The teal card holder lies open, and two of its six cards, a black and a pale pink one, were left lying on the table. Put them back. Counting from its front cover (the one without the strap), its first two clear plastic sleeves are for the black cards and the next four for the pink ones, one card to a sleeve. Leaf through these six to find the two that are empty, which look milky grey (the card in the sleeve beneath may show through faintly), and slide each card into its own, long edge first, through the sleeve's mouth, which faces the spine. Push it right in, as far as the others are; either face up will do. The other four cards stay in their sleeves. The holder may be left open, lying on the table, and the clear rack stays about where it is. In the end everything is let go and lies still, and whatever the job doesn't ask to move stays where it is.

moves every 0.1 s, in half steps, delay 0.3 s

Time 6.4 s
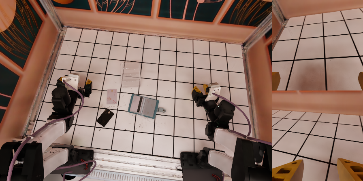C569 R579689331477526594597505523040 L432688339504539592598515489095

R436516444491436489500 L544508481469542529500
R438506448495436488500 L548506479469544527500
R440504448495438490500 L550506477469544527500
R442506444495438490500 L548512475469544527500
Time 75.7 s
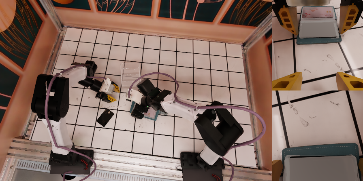C569 R502712314451586514531502595095 L480705320582550473469500405040

R494476503510500533500 L520510498500502500500
R492472503510500535500 L520512498
R492470505510502537500 L520512498
R492466505510502539500 L524514495
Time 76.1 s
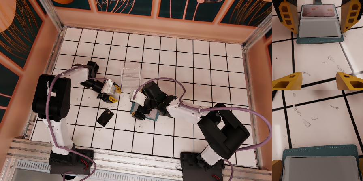C569 R503712313440578518530502595095 L482706320582550473469500405040

R491464507510502539500 L525516493
R491460509510502541500 L527516493
R487456513513502543500 L528514495
R484458516512502535500 L522508500
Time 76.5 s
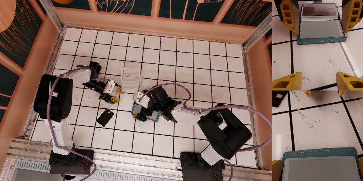C569 R504712312428566521529502596095 L485708319582551473468500405040

R482460516512502533500 L520506502
R484462516512502533500 L520504502
R486464516512500533500 L522504498
R486466516509500525500 L524506497
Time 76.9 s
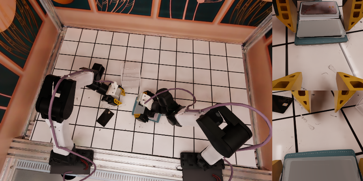C569 R504710311420555524530502595095 L487709318581551472469499405040

R486466516508500519500 L524504497
R486466516508500515500 L522502500
R487472513505500514500 L518500500
R489476511503500512500 L514498503
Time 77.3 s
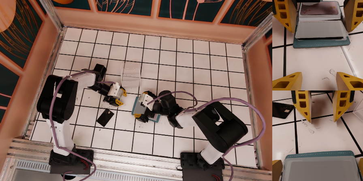C569 R504710312416548525530503595095 L489710317581551472469498405040

R491482509503500508500 L510496503
R493486507503500506500 L510496503
R495490507 L508496501
R497494506 L508496501
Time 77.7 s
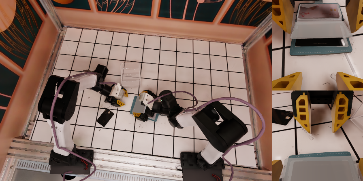C569 R503707312414544526530502595095 L491711317581551472469498405040

R496496504 L508496501
R498496504 L506496499
R498496504 L504496500
R498498504 L502496500
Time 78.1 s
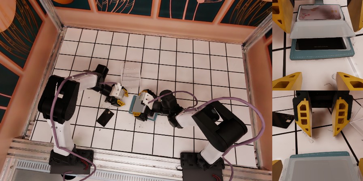C569 R503706313413543526530503595095 L491711317581551473469499405040

R498498504 L502496500
R498496504 L502496500
R498498504
hold
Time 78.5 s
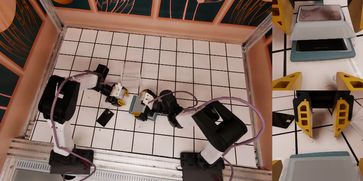C569 R503706313413543526530503595095 L492711317582551473468500405040

hold
hold
hold
L510500497
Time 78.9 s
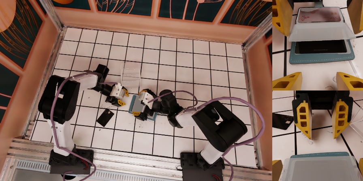C569 R502706313413542526530502595095 L492711317582550473469500405040

L517500492
L525500487
L527500489
L527498493
L528498497
L520496502
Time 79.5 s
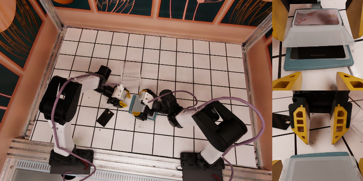C569 R502706313413542526530502595095 L495711314581550471468498405040

L518496502
L516498502
L518498500
L518498500
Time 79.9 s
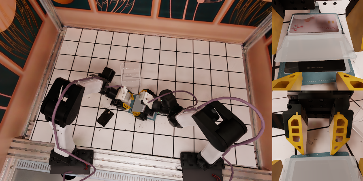C569 R502706313413542526530502595095 L498711313582550471468498405040

L518498502
L516498502
L514500503506498501500
L511498505506500501500
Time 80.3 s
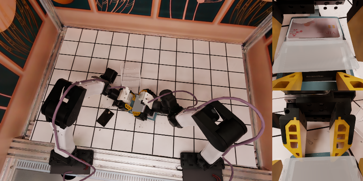C569 R502706313413542526530502595095 L501711311582550471468498405040

L509496505508500499500
L509496505506500499500
L509496505506502499500
L509496505506502499500
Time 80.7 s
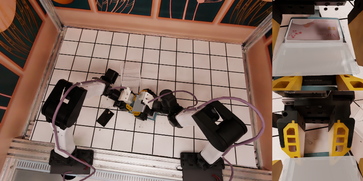C569 R502706313413542526530502595095 L502712311582550472469496405040

L506496503506502499500
L506496503506502499500
L506496503
L506496503
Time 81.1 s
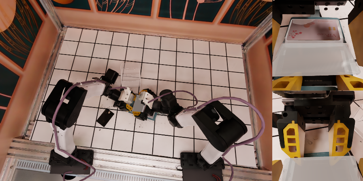C569 R502706313413542526530502595095 L502712311582550472469497405040

L504496504
L504496502
L502494502
L502494504
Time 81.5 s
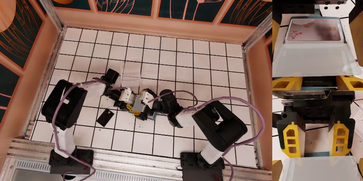C569 R503706314413542527530502595095 L502712311581551472469498405040

L502494502
L502494502
L502494502
L502496502
L502496502
L502496502
L502496502
L502496502
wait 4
R502500498
R504498498
R502498498500500498514
R502500496
R502500496
R502498498 L488514499499496506500
R502498498 L484518502499494510500
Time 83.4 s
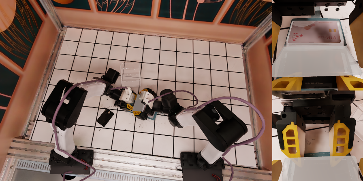C569 R503706314413542527531502595097 L504710312582550472468500405040

L484520502499494510500
R502496498 L486518499499494510500
R500494500 L488518497499496508500
R508480497 L490514499499496506500
